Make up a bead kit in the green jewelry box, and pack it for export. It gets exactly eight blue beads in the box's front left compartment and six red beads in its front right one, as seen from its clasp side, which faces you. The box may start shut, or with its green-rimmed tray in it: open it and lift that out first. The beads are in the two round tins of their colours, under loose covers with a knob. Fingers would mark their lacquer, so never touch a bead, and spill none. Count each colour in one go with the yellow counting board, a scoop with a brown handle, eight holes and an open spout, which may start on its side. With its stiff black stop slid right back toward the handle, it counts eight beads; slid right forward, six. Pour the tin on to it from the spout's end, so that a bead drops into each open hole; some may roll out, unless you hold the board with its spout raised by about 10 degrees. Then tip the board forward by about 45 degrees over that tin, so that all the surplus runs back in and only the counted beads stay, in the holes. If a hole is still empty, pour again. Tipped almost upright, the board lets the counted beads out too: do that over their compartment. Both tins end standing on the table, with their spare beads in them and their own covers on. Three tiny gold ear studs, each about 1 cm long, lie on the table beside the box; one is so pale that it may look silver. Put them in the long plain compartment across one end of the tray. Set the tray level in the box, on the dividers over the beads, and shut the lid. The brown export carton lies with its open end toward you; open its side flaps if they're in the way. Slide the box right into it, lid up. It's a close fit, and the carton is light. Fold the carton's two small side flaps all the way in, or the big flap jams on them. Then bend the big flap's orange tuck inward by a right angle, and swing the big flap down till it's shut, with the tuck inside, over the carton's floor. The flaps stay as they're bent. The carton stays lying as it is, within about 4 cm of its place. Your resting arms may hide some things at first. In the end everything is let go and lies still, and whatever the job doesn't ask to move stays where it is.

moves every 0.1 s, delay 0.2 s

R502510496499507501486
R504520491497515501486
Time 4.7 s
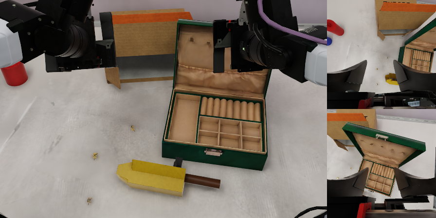C548 R539628402484555582598502518083 L464625395507565575599488502083

R504532484495519501460
R501537480495521500468
R502540478495522500477
R505530484497519500500
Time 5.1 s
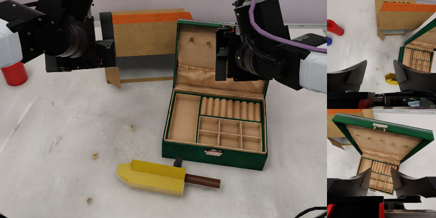C548 R538635398491558581600503508041 L464625395507565575599488502083

R507527485497518499487
R508523486498518499487
R506524485497516498491
R506525484496514497500
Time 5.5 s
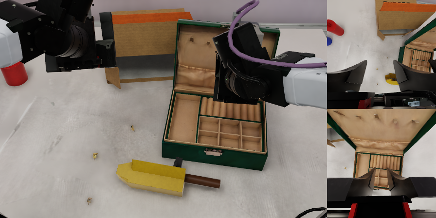C548 R537644393501562578600503496031 L464625395507565575599488502083

R508521486497513497500
R509516489498512497500
R508510492500509497500
R505507495500506498500
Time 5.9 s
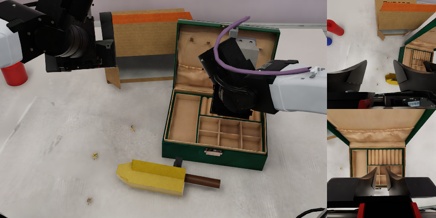C548 R537651388509566574599502486027 L464625395507565575599488502083

R502506496500504498500
R499505497500502498500
R498506497500501498500
R497505497500500498500
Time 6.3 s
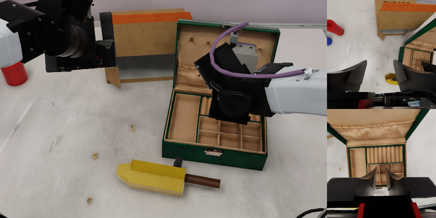C548 R536653387511567573599502484027 L464625395507565575599488502083

R497503498
R499502499
hold
hold
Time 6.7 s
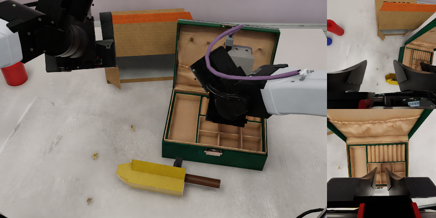C548 R535655386510568573599501486027 L464625395507565575599488502083

hold
R496505503502499501500
R490510505503496502500
R491510505503496502500
R493511505503497502500
R494509505503499502500
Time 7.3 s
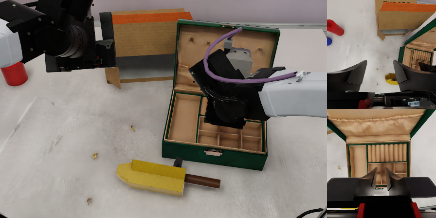C548 R534657386510567573599501486027 L464625395507565575599488502083

R495507504503499502500
R497509503
R498508502
R498507502502500500500
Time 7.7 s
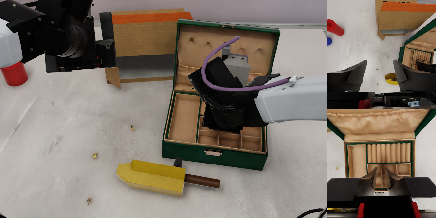C548 R534660387509566574599503486027 L464625395507565575599488502083

R498505502
R500504500500500499500
R503503498500500498500
R504503497
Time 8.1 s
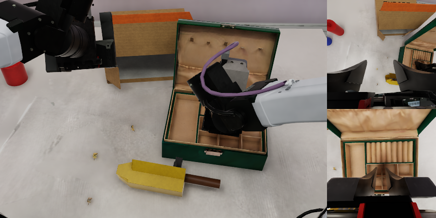C548 R533663387509567574599503486027 L464625395507565575599488502083

R504503498
R503501499
hold
hold
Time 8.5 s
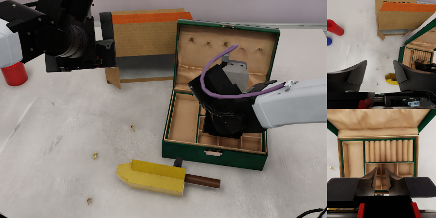C548 R534664386509567574599502486027 L464625395507565575599488502083

hold
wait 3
R501499500500500499473
R501499500500500499473
R500499500500500499484
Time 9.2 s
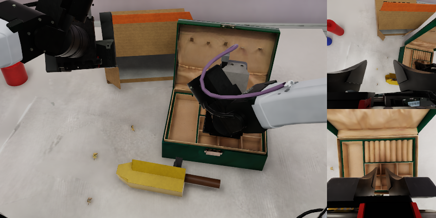C548 R534664386510567574599501486017 L464625395507565575599488502083

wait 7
R503498499498500499497
R505497496496499497497
R505493497496499497497
R505489497496499497497
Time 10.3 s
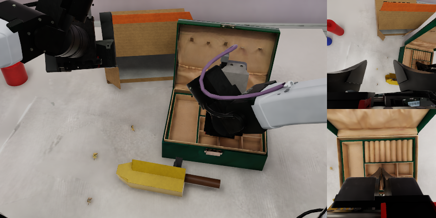C548 R534664386510567574599501486003 L464625395507565575599488502083

R505485498497499498497
R504482500
R503479501
R502476502
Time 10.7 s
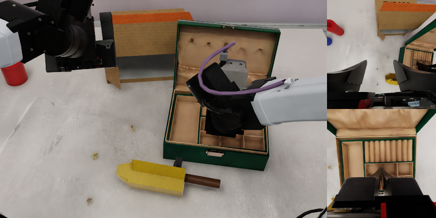C548 R535663385512568572599497487003 L464625395507565575599488502083

R502473502501501502497
R502470502502503503497
R502467500503504503497
R501465499504504503497
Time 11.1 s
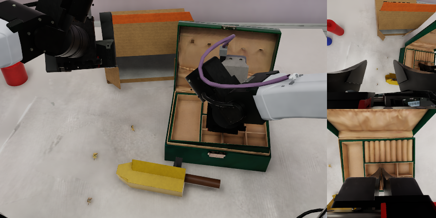C548 R536659384512570571599495488003 L464625395507565575599488502083

R497470502505503505497
R493475505505501506497
R490481507505500507497
R490484507505500507497
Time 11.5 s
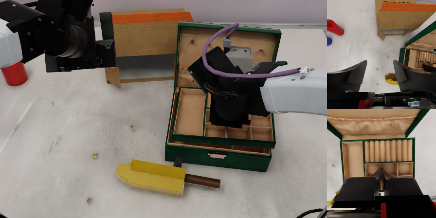C548 R537653384514569571599494486003 L464625395507565575599488502083

R490484507505500507497
R490484507505500507497
R490484507505500507497
R490484507505500507497
R490484507505500507497
R490485507504500506497
R491488506504500506497
R493494504502500504497
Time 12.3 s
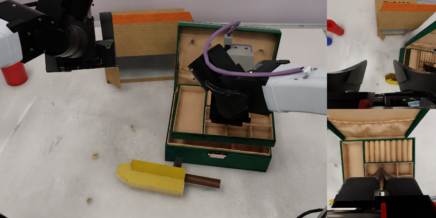C548 R536651384513568572599496486003 L464625395507565575599488502083

R496499501
R498502500
R499502500
R499502500
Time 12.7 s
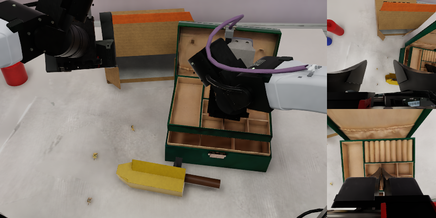C548 R535648385511566574599500486003 L464625395507565575599488502083

R499502500
R499502500
R500502500
hold
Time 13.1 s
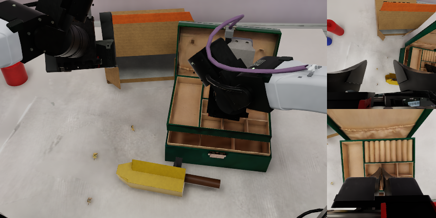C548 R534648385510567574599500486003 L464625395507565575599488502083

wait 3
R512503490497498497497 L500501494499502505500
R522505479494495495497 L500503488497504509500
R529506472492494494497 L499504485497505512500
R540507465492494493497 L505502482497509514494
R549509464492495492497 L510499481498511514494
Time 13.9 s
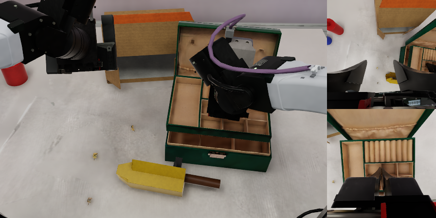C548 R535648384507567574599502488003 L464626393507567574600490500083

R553511463492495491497 L515497479499513514495
R541513470492495492497 L511494487500509511500
R540513473493494493497 L513493489501510511495
R541515474493493493497 L515493489501511511495
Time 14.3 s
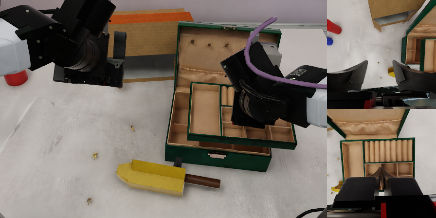C548 R545645377506568573600502491003 L469629385508571570599501488077

R545517472493493493497 L518494487500513511500
R547512476496493495497 L525495481499517511500
R545510482498492496497 L528496479499519512500
R533514486497492496497 L521496484499515510500
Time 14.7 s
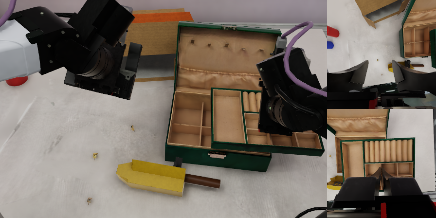C548 R558643371504567574600502493003 L476629379512574566596509473073

R529512494499491496497 L522499482499516511493
R525508501502489497497 L523500481498518511493
R519509503501491498497 L519499485498515509495
R525509505502492497497 L524501481497518509500
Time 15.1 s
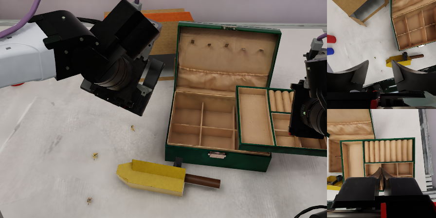C548 R569642370505564577600502492003 L483630373516577562590515459069

R524511507502490497497 L526503479496520509500
R518512506502490498497 L521501484497517507500
R525512508502492496497 L523503483497518508492
R524510511503490496497 L521504484497518509492
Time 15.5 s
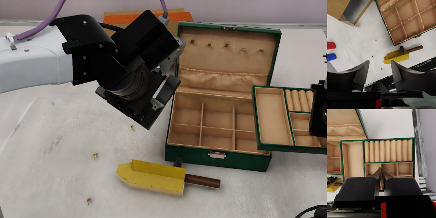C548 R580642371507562578600501491003 L489632367519580556580521444066

R522508513504490497497 L520501487498516508494
R530513514504494497497 L520503486498517508500
R527515516504493497497 L518504486498516508500
R531517517504494497497 L518504487498517508500
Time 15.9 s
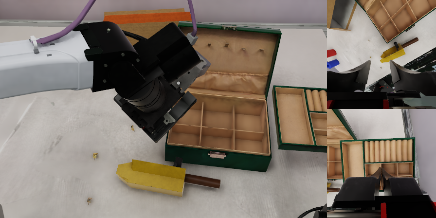C548 R591644373509561578599498490003 L496635362521584550569524431059

R523513514503495497497 L514502491499513506500
R514521510503497498497 L516505489499516508493
R505529506503499498497 L519507487498519510493
R502538503503500499497 L525511484497523511493
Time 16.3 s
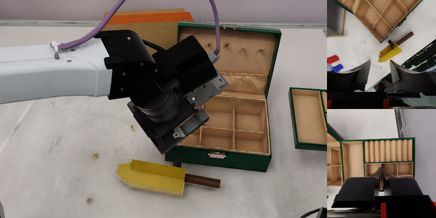C548 R601649376511562577599497488003 L500637359521586545557527422058

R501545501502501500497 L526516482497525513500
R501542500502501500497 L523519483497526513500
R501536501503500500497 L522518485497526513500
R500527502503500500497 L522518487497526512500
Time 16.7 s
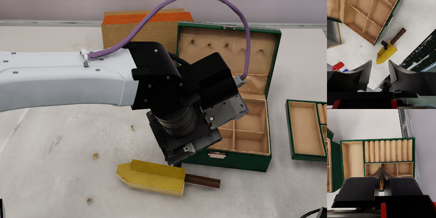C548 R601662376511564576599497487003 L507643353520590538535529411051

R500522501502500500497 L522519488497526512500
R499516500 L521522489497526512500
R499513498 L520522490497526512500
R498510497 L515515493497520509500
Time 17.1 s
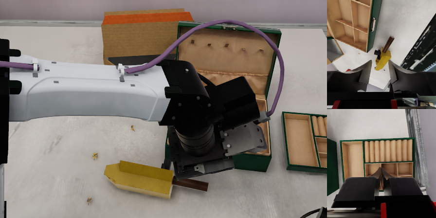C548 R601669376511564576599498487003 L512650350517593531514529405051

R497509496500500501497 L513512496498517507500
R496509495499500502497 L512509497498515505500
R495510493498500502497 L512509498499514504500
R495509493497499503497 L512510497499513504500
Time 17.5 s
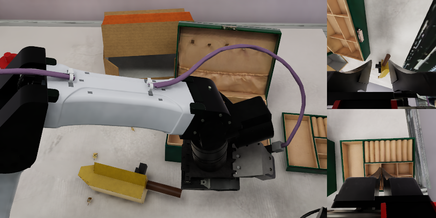C548 R601670376512563577599497487003 L517656348514596526493527404051

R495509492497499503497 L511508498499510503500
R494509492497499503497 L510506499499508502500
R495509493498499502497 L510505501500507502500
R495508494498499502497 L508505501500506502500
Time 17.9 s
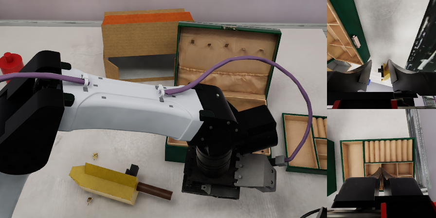C548 R601671376512564576599497487003 L518660348511596524484526405051

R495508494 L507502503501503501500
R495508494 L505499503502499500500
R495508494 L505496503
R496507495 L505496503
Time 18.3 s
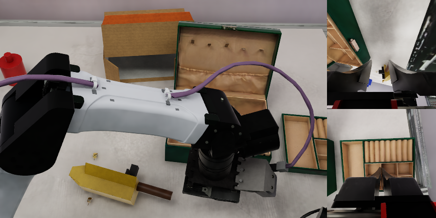C548 R601671375512564576599498487003 L518662348509597523481525405051

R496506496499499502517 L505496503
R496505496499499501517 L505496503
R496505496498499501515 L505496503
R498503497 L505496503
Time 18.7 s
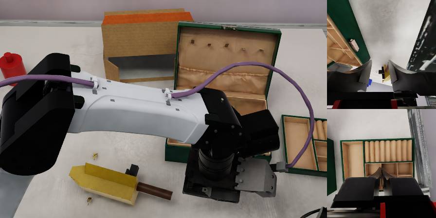C548 R601672375511564576599499487017 L518662348509597523481525405051

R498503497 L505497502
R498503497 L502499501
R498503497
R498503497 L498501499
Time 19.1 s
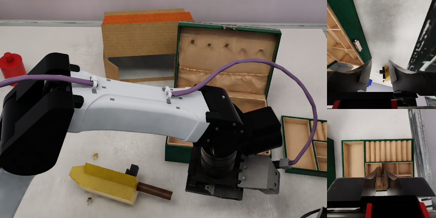C548 R601672375511564576599499487018 L520661349511596525482527405051

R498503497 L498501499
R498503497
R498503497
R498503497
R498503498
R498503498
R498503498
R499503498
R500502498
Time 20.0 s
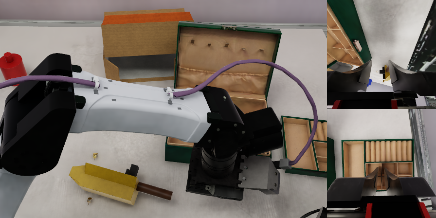C548 R600672375511564576599499487018 L520661349510596525482527405051

R500502498
R500502498
R499502499
R499502499
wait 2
L499498499500504497500
L499497498500507495500
L487496495500509495500
L480488492500510493500
L474483491501510492500
L473483491501510491500
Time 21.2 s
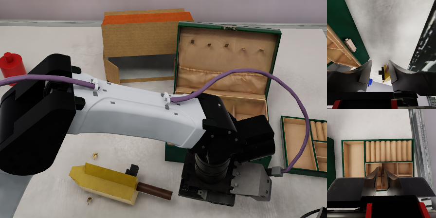C548 R600672375511564576599499487019 L513664348508597524478525406051

L485487494501508492500
L487494495500507494500
L490497496500506495500
L486500495500506496500
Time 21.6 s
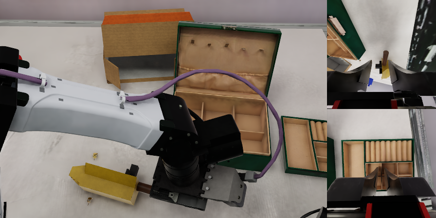C548 R600672375511564576599499487019 L504660346513596525474527408051

L487497495500506496500
L492494497500504496500
L496495498500503496500
L496497498500502498500
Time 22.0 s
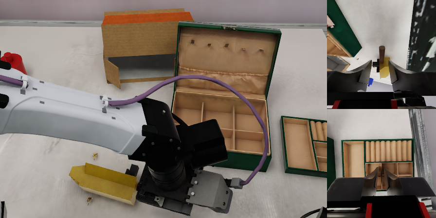C548 R600672375511564576599499487019 L499662344512596524471527408051

L494498498
L493497498500501499500
L492496497
L493496497500500499500
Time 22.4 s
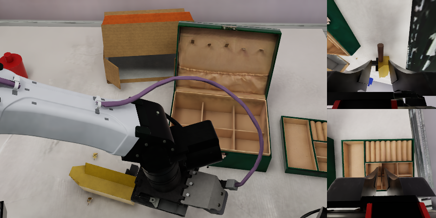C548 R600672375511564576599499487019 L496662344512596524471527408051

L495496498
L497496499
L497496499
L498496499
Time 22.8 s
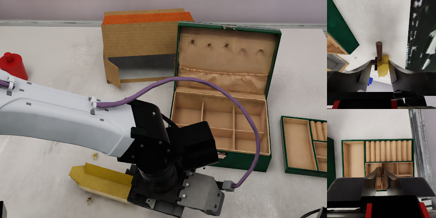C548 R600672375511564576599499487019 L495662343512596524470527408051

L498496499
L498497499
L498498499
hold
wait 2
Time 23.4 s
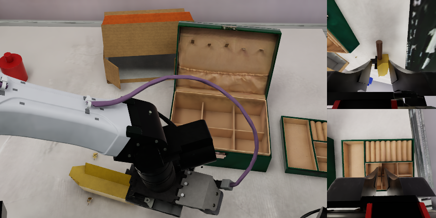C548 R600672375511564576599499487019 L495661343513596524471527408051

hold
L505505506502501498493
L509509511504502497493
L510516515505502497489
L511519517505502498493
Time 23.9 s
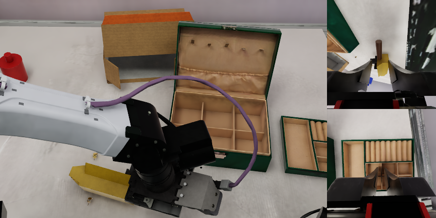C548 R600672375511564576599499487019 L494662343513596524471527408047

L510517515504502499495
L508518512502501500500
L507517509500501499500
L506515506
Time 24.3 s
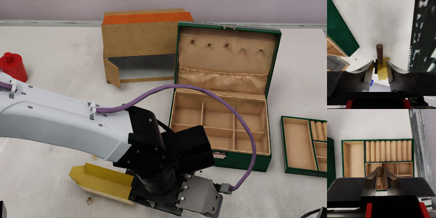C548 R600672375511564576599499487019 L496666345515595526470530409038

L505516506
L505516506
L506515506
L502512505499500502500
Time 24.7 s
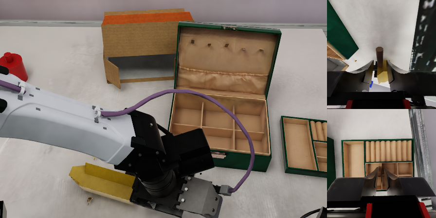C548 R600672375511564576599499487019 L496669345515595527470530409038

L499509504499500503500
L497507504499499503500
L498506503499499503500
L498506503
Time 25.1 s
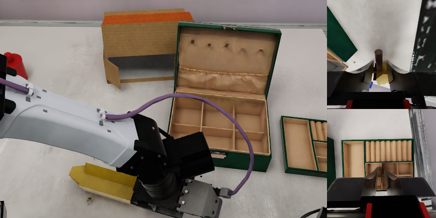C548 R600672375511564576599499487019 L496670345515595526470530409038

L499506503
L499505504
L500505504
L500504504
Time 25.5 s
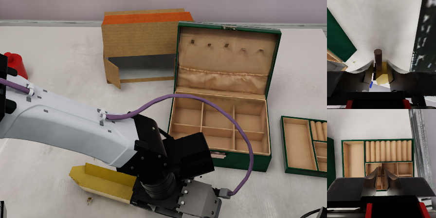C548 R600672375511564576599499487019 L496671345513596526470529409038

L502501503
L504498502
L505497501
L504497500
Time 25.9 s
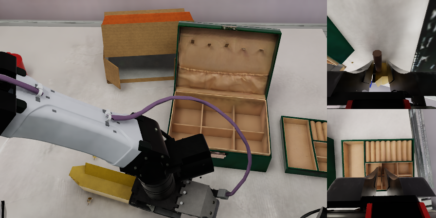C548 R600672375511564576599499487019 L494672346511596526470528409038

L502499500
hold
hold
L501500500500501499470
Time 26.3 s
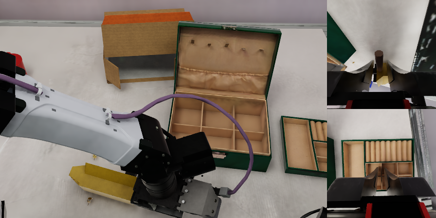C548 R600672375511564576599499487019 L495672346511596526471528409038

L501500500500501499469
L501500500500501500478
L500500500500500500491
L500500500500500500490
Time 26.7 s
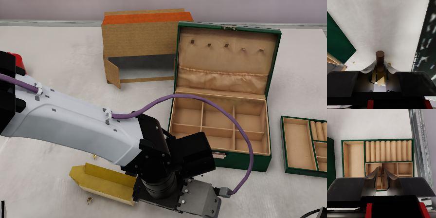C548 R600672375511564576599499487019 L495672347512596526470528409018

L500500500500500500490
hold
hold
hold
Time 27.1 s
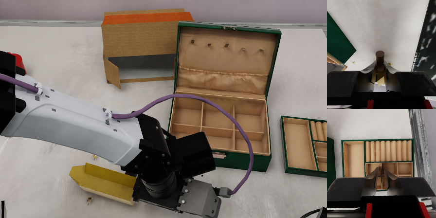C548 R600672375511564576599499487019 L495672346512596526470528409018

hold
L495493498499500502490
L489487497498500504490
L488476497499500505490
L487466499500500505490
L490457506504497502490
L491452511507494500490
L487459523513489498490
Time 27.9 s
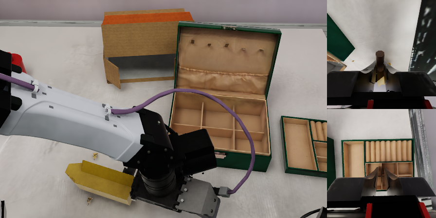C548 R600672375511564576599499487019 L494667345508597523469525408018

L482469533519485497490
L473478541523481498490
L467483544525478499490
L464486546526477499490
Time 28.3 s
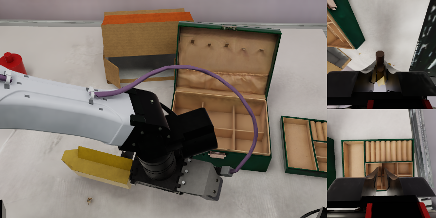C548 R600672375511564576599499487019 L493658350510594532476533409018

L463487547528477498490
L463487547528477498490
L462486546528478499490
L472485534523483499490
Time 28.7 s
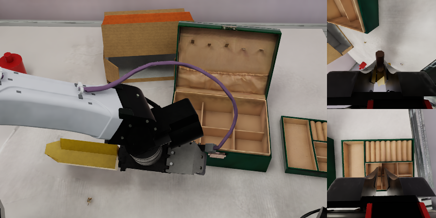C548 R600672375511564576599499487019 L483657363500586552493552415018

L471486533523484500490
L468487533523484501490
L471489528520486501490
L466488531521485503490
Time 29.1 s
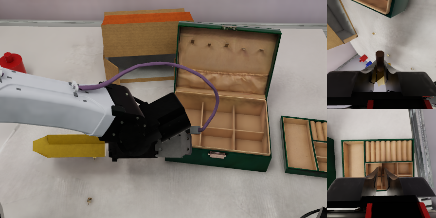C548 R600672375511564576599499487019 L476657372492577564504564423018

L466487533523486505490
L471488527520488505490
L465488529521486506490
L464489530522485507490
